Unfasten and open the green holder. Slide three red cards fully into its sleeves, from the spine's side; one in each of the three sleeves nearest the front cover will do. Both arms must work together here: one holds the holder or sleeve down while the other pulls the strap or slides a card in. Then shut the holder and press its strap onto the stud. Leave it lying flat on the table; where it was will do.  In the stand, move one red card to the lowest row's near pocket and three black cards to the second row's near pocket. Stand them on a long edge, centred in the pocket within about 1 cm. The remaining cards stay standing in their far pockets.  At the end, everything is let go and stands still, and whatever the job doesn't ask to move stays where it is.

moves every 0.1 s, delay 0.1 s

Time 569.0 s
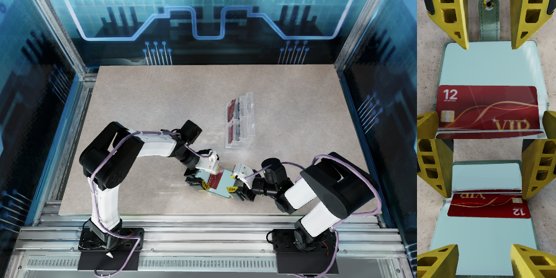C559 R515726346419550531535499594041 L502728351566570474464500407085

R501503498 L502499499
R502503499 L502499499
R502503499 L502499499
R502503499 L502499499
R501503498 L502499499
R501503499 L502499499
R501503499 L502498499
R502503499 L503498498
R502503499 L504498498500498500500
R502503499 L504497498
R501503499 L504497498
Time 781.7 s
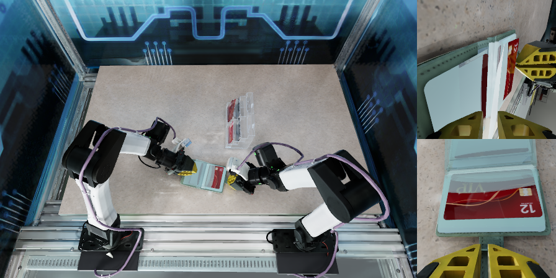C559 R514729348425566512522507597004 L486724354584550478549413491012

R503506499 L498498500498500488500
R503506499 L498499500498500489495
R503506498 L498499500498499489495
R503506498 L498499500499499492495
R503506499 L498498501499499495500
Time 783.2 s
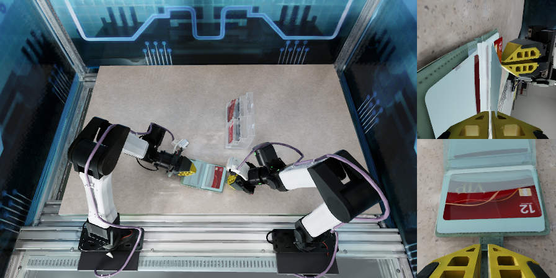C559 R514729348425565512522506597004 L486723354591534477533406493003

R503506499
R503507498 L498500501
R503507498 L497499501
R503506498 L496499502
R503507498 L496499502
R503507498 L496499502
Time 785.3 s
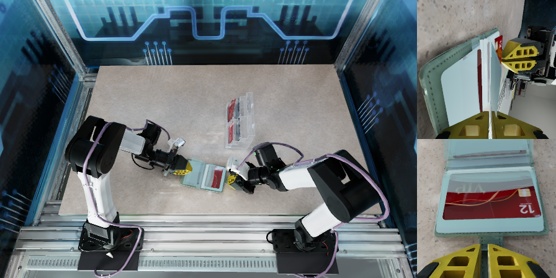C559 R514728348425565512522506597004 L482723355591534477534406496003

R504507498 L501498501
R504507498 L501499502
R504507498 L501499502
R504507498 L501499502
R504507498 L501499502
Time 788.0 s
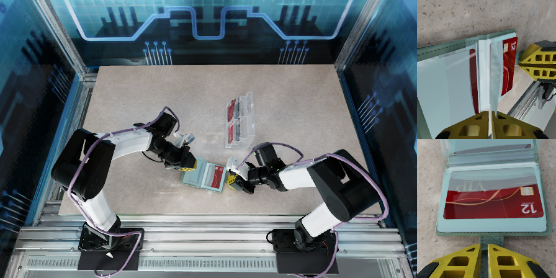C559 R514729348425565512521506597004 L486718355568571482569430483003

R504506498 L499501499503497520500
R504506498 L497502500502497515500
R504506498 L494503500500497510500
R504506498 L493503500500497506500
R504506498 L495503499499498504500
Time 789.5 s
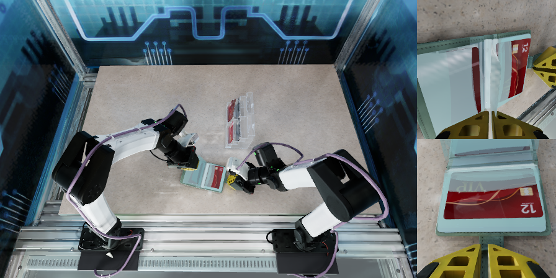C559 R514729348425565512521506597004 L486717354553583486581445481003

R504506498 L499502499
R504506498 L499502499
R504506498 L499502499
R504506498 L500502499
R504506498
R504506498
R504506498
R504506498
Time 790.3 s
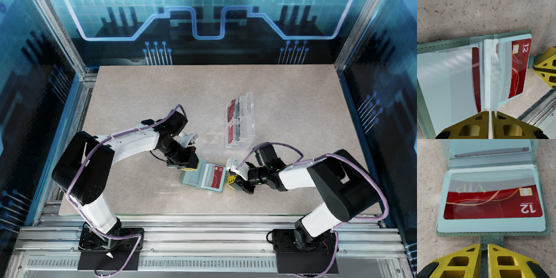C559 R514729348425565512521506597004 L486718354553583486581445482003

R504506498
R504506498 L502499499499500500514
R504506498 L503498498499500500508
R504506498 L505496498500501500512
R504506498 L506495498500502500507
R504506498 L511493498501502500507
R504506498 L516492498
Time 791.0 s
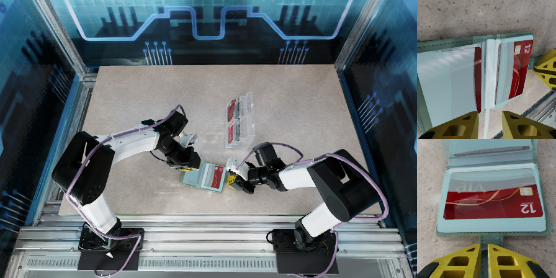C559 R514729348425565512521506597004 L487718354553584486582445484020

R504506498 L521491498
R504506498 L524489501501502498500
R504506498 L527491503501501496500
R504506498 L528494503501501496500
R504506498 L528501501501501496500
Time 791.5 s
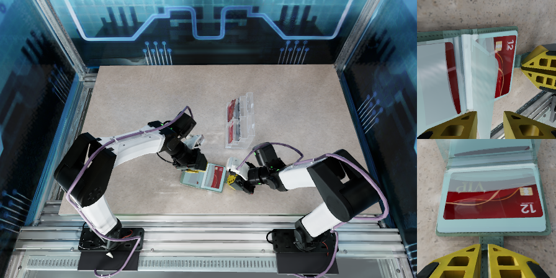C559 R514729348425565512521506597004 L492716352553583486582445484022

R504506498 L528504502500501496500
R504506498 L522504504500501496500
R504506498 L520506505500501495500
R504506498 L519506505501502495500
R504506498 L519507502500503495500
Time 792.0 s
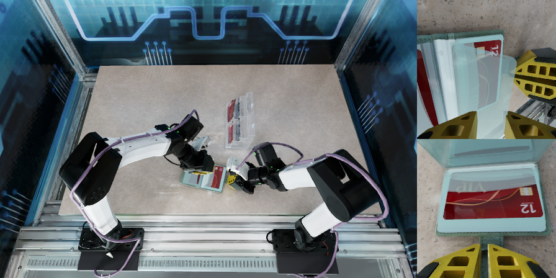C559 R514729348425565512521506597004 L498717351556582487581443485022

R504506498 L516508500499503496500
R504506498 L513508499499503495493
R504506498 L512510499499503495493
R504506498 L512512498498503494494
R504506498 L514512498498504493500
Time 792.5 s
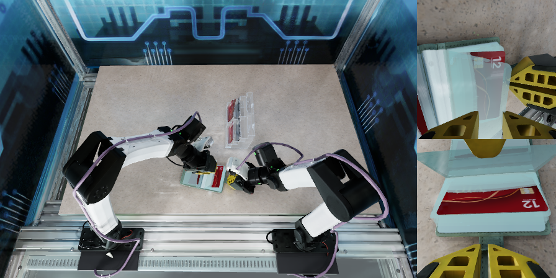C559 R514729348425565512521506597004 L500718352557581488580442485019

R504506498 L514511497498504494500
R504506498 L513510497498504494500
R504506498 L513510497498504494507
R504506498 L513510497498504495500
R504506498 L513510497498504495500
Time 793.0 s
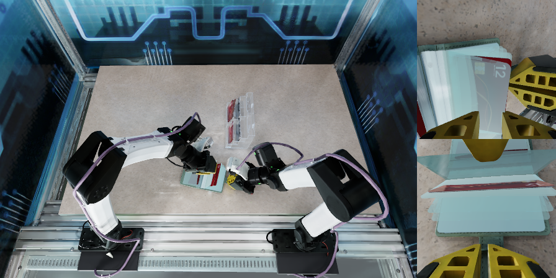C559 R514729348425565512521506597004 L501719352558581488579441485018

R504506498 L513509497498504495500
R504506498 L513509497498504495500
R504506498 L513510497498504495500
R504506498 L512507497498504495514
R504506498 L511505498498504496500
R504506498 L508503497498504497500
R504506498 L504500496498504498493
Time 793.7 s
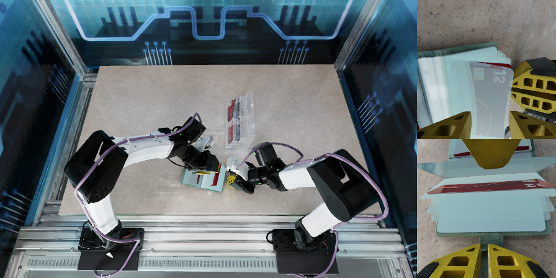C559 R514729348425565512521506597004 L502719352559580489578440485031

R504506498 L503498496498504499500
R504506498 L502496496498504500500
R504506498 L502493496498504501500
R504506498 L501490497499504502500
R504506498 L502490498499504502500
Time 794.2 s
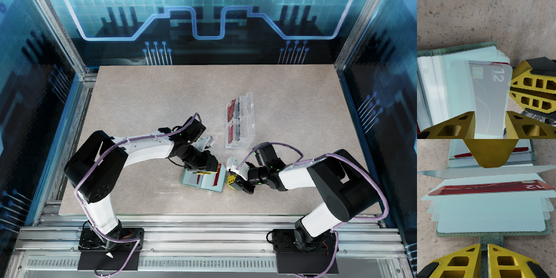C559 R514729348425565512521506597004 L502719352559580488579440485025

R504506498 L502491498500504501500
R504506498 L503492499501504500500
R504506498 L504493500501504500500
R504506498 L504493500501504500500
R504506498 L504493500502504499500
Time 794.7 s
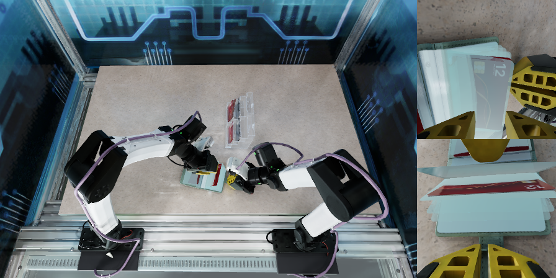C559 R514729348425565512521506597004 L501718351557581486580441487025

R504506498 L504495500502504499500
R504506498 L502498499501503499500
R504506498 L502498500
R504506498 L502499500
R504506498
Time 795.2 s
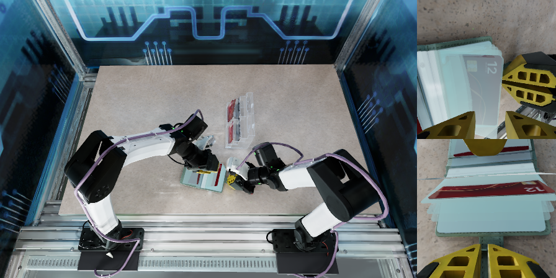C559 R514729348425565512521506597004 L502717352557581486579441483025

R504506498
R504506498
R504506498
R504506498
R504506498
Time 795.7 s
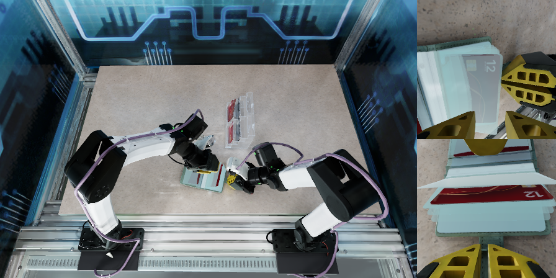C559 R514729348425565512521506597004 L502717352557581486579441483025

R504506498
R504506498
R504506498
R504506498
R504506498
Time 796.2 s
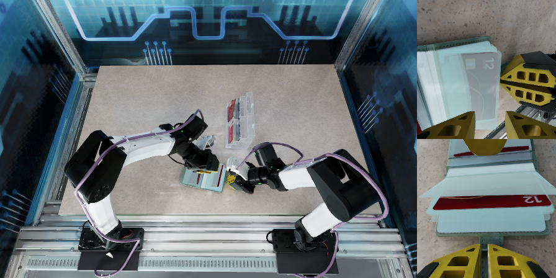C559 R514729348425565512521506597004 L502717351557581485579441483025

R504506498
R504506498
R504506498
R504506498
R504506498
R504506498
R504506498
R504506498
R504506498
R504506498
R504506498
R504506498
R504506498
R504506498
R504506498
R504506498
R504506498
R505503497 L490495502500500499500
R506500497498501498500 L481489504499500497500
R507497496498500498500 L471486506502504495500
R508493496497500498500 L461483508506508494500
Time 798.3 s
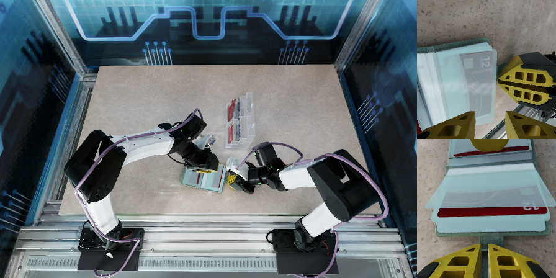C559 R514729348425566512521506597004 L501716353559579485578439484025

R508485495 L450484507514517492514
R508478496 L444485507521525491514
R506468501 L442490506525531490517
R503459507504500503500 L445492505528535490510
R499451516508505502505 L451496504531526498520
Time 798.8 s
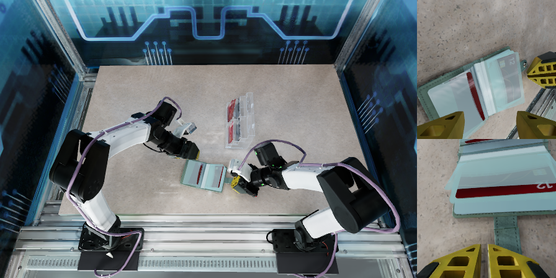C559 R518728344430571507523513597004 L485712362565576490568437463043

R498447520510510500505 L454499505534515505515
R498444523510515498506 L458503509538502512523
R497442525509518497500 L458505522543491517516
R497455521507515499500 L458507535546483520524
R498468516506510501500 L457508543547478521516
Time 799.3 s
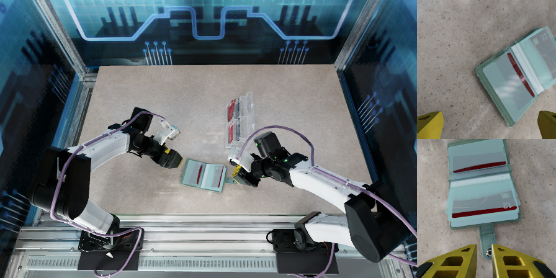C559 R518714349436575518533506594011 L468714364561579509562459434077

R499479510505506503500 L468501538536482515508
R497479509506503505500 L479493532525487509500
R493476510507502507500 L489485526517492505500
R491474511508501508500 L492486517512494503500
R491476511508500508500 L492490509508495502500
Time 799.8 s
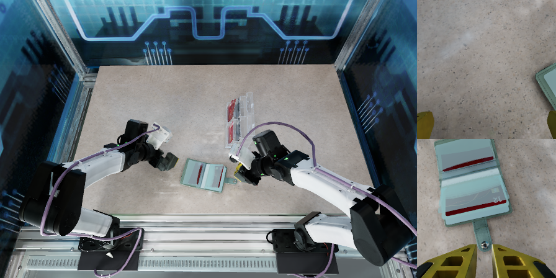C559 R520711350442579523542504591011 L459719373544578544576494435093

R492481510507500506500 L493491507507496502500
R493488507505499505500 L494494504505497502500
R495492505503499504500 L496498501502498501500
R496494503502499503500 L497501499
R497496502 L499502498
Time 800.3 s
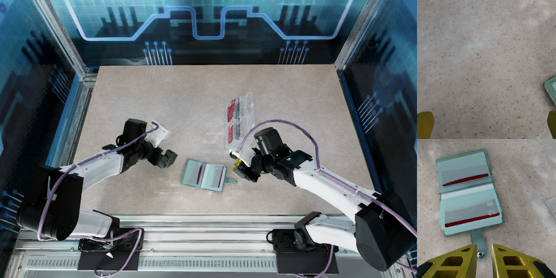C559 R519707352439575527542501591011 L457716375541576551578499438093

R498497501
hold
hold
hold
hold
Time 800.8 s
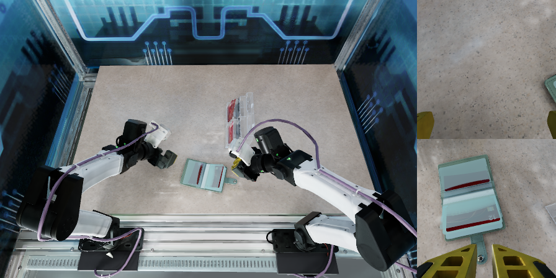C559 R518706352438573527541501591011 L457716375541576551578499438093

hold
R496493524503514493506
R492485549506528486506
R491482569508540480508
R498489576506549476505
R511502574505554474507
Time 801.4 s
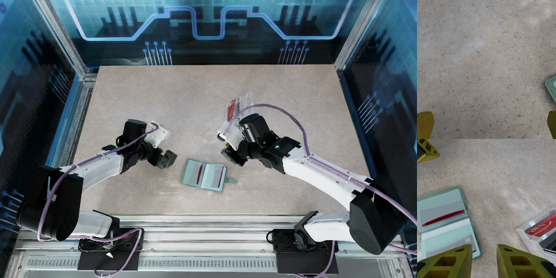C559 R510696367449573545558491581019 L457716375541576551578499438093

R519508571505556472505
R527518568505555471500
R531524566505553471500
R536529556505551471500
R538530546505549470500
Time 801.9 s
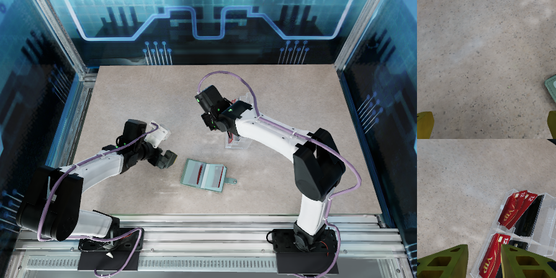C559 R505693396494575566588473539025 L457716375541576551578499438093

R541531533503537474500
R544531523501525478500
R548532513498515481500
R544531514498510484500
R537533514498506486500
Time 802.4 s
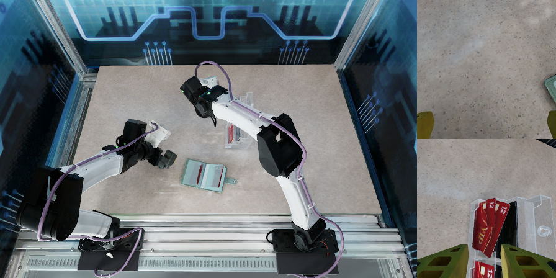C559 R511701414532570564591458501025 L457716375541576551578499438093

R530537513498504487500
R524535507497502488500
R520533501497502487500
R517529497496502488500
R515526495496502488500
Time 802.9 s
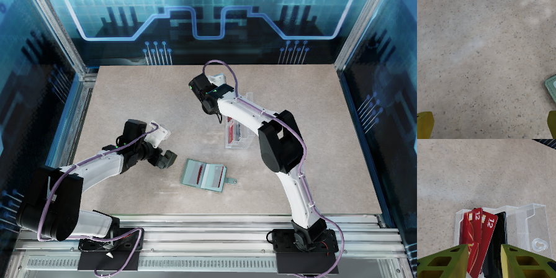C559 R516704420534569564590457498025 L457716375541576551578499438093

R516526495496502488500
R516527494496502487500
R515524494496502489500
R511514496497501492500
R507502499499501496500
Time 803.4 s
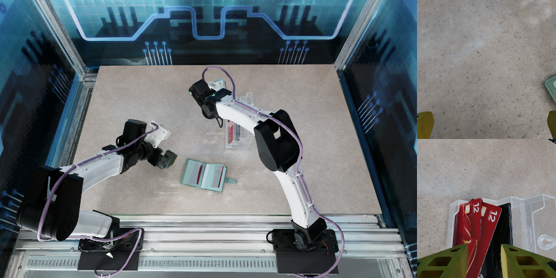C559 R519711418540568562587450499025 L457716375541576551578499438093

R504496500
R503497500
R502497499
R501498499
R501498499
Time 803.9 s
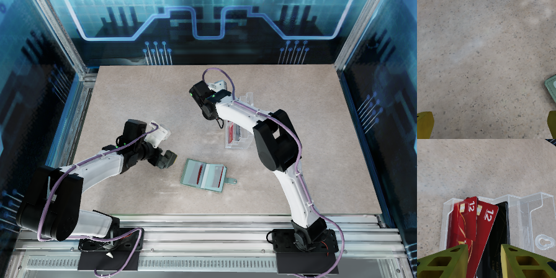C559 R520711419542567561585448498025 L457716375541576551578499438093

R500498499
R500498499
R499498500
R499497500
R499497500
R498497501
R498497501
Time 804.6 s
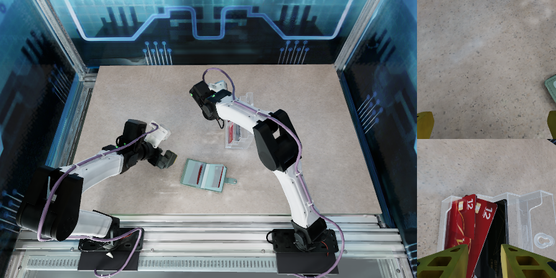C559 R521711418543567561585448498025 L457716375541576551578499438093

R498497501
R498497501
R498497501
R499498501
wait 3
R501498505
R502497510499501501500
R503496513498502501500
R503502512497502501500
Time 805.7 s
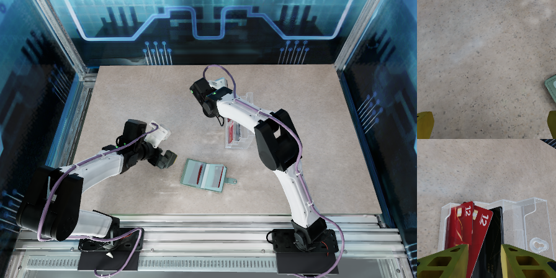C559 R520709420542567562586449497025 L457716375541576551578499438093

R504514507494501499500
R504522500492500497500
R502522500493500497500
R502517502494500498500
R502514505494500499500
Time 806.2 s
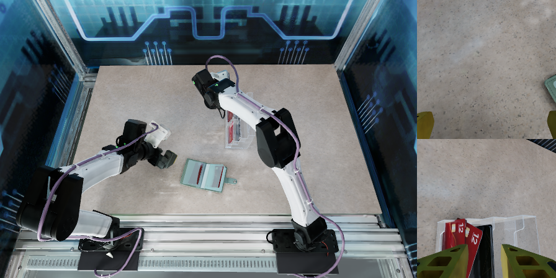C559 R521705424541568561587451495025 L457716375541576551578499438093

R503514505495500499500
R503516502495500498500
R502519498495500497500
R499519498495499497500
R499519498495499498500
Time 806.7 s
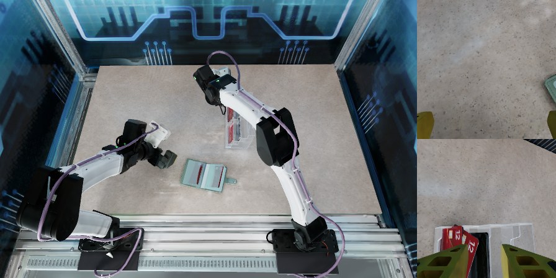C559 R522704427541569559587452495025 L457716375541576551578499438093

R499517498496499498500
R499515498497500498500
R499509498
R499504499
hold
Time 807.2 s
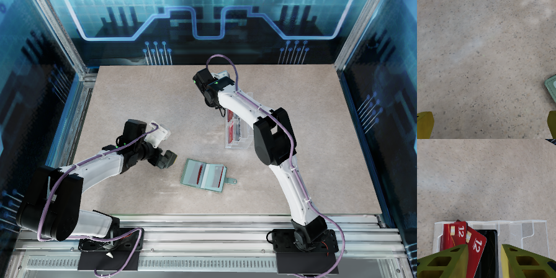C559 R523709426543570557586450498025 L457716375541576551578499438093

R499497501
R500498501
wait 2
R499502500
R498505499
R498505500
R499507499
R499510499
R498511499
R498513499
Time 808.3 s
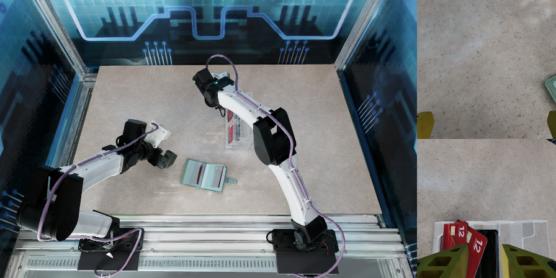C559 R522709426543570557586449498025 L457716375541576551578499438093

R498513499
R497513499
R497512499
R497511500
R497510500
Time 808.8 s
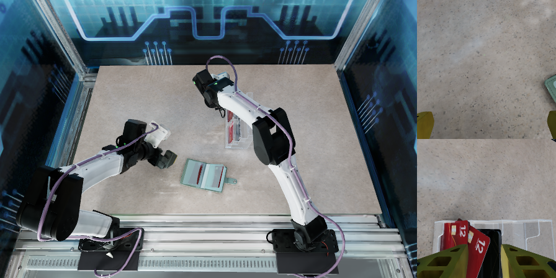C559 R523711426543571556586449498025 L457716375541576551578499438093

R497510499
R497509499
R497508499
R497506500
R498503500
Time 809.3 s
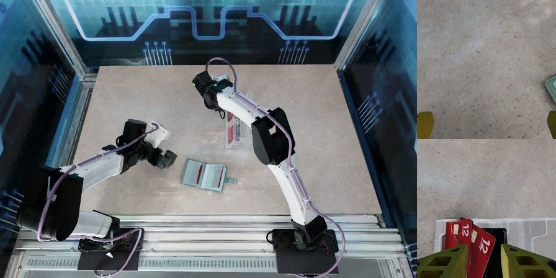C559 R522713426543571556586449498025 L457716375541576551578499438093

R499502501
hold
hold
hold
hold
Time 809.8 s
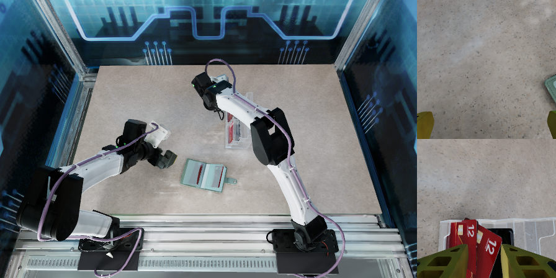C559 R521713426543570557586450497025 L457716375541576551578499438093

R501501500
R500502500499501500500
R499502500499501504500
R497501500500501508500
R496498501500500511495
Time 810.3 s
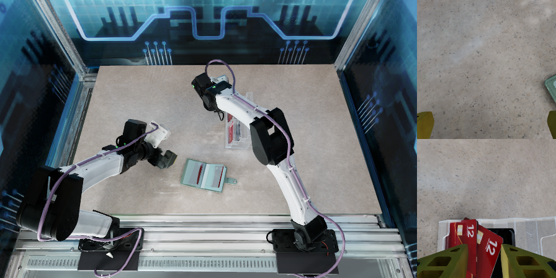C559 R522714426544570556586450496025 L457716375541576551578499438093

R495498500500500515495
R493498499499499518495
R491497499498498520500
R490497499497497521500
R489497499497497522500
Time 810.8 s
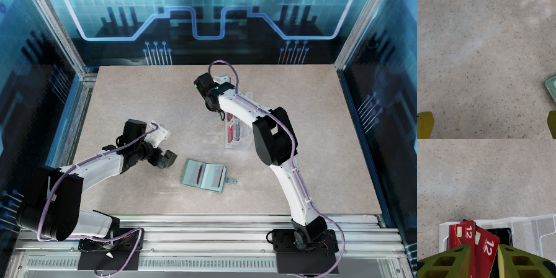C559 R522714426540571558590456493020 L457716375541576551578499438093

R489497498497497523500
R489497499497497523500
R488497499498496523494
R490490500500497521494
R493480502502498521495
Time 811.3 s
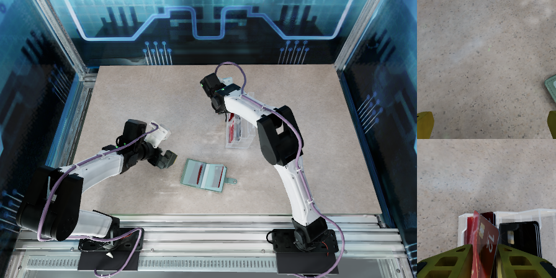C559 R521718425526579556596472495016 L457716375541576551578499438093

R492481502501498521500
R492481502501498521500
R492481502502498521500
R493481501502497521500
R493481501502497521500
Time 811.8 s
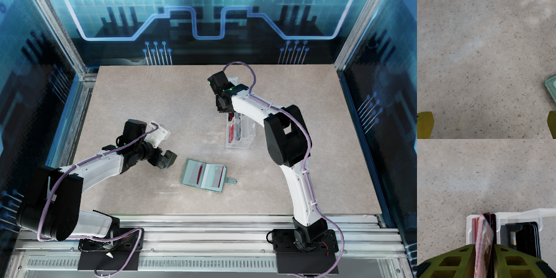C559 R520718425513581557599488494013 L457716375541576551578499438093

R494481501501497517500
R495481501501498512500
R496481501501498509500
R496480501502498508500
R497480501502498507500
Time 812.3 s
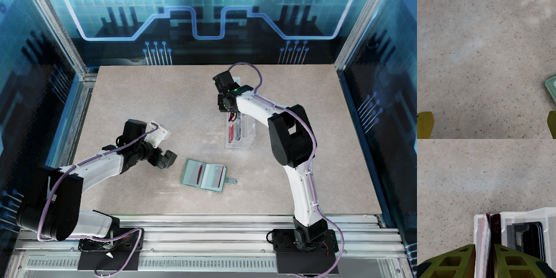C559 R519718425504582556600498495013 L457716375541576551578499438093

R497480501502498507500
R498480502502499506500
R498481503503499504500
R498486502502499503500
R498493501
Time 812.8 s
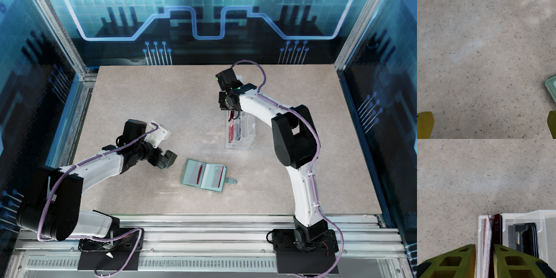C559 R519714425499582557600504496013 L457716375541576551578499438093

hold
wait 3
R502500501
R504500501
R505500501500500499495
R504500500500500499495
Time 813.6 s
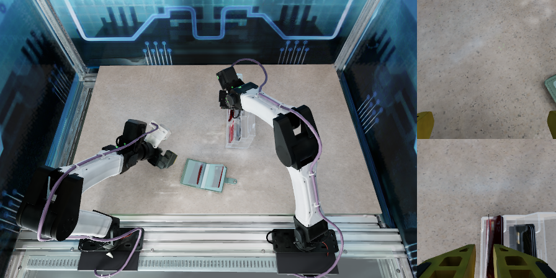C559 R519713426498582557600505496011 L457716375541576551578499438093

R503501499
R502500499
R502501499500499499493
R502501499500499499493
R502501498
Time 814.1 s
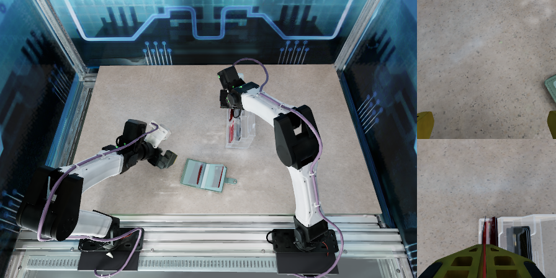C559 R520713426498582558600506495000 L457716375541576551578499438093

R502501498
R502501498
R502501499
R501501499
hold
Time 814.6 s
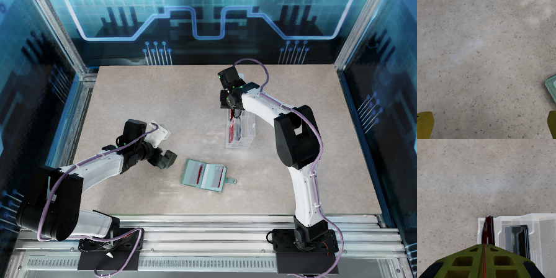C559 R520713426498582558600505496000 L457716375541576551578499438093

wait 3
R501497500
R501493499
R501487499
R502481499
R502473500
R501465501
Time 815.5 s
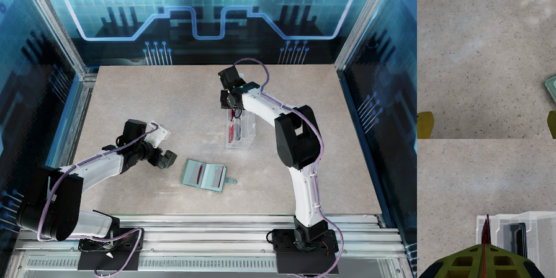C559 R521712425498582557600504497000 L457716375541576551578499438093

R500460502
R500458501
R501469500
R501480499
R501490498
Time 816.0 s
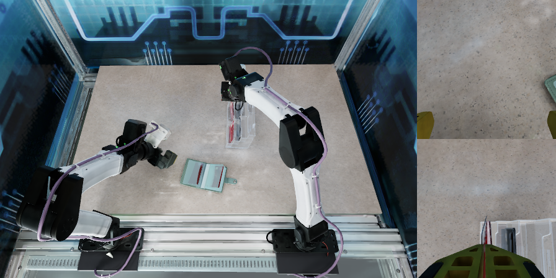C559 R521702426498581558600505497000 L457716375541576551578499438093

R500492499
R499491500
R499492501
R499495501
R500498500
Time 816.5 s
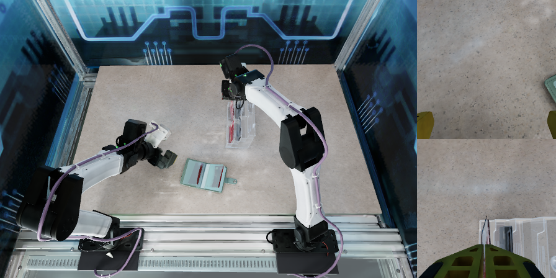C559 R521700425498582557600504497000 L457716375541576551578499438093

hold
hold
hold
R484495498500500504500 L497497500501509498500
R469491495499498507500 L495495499502518496500
R455490484497496516500 L496492497503527494500
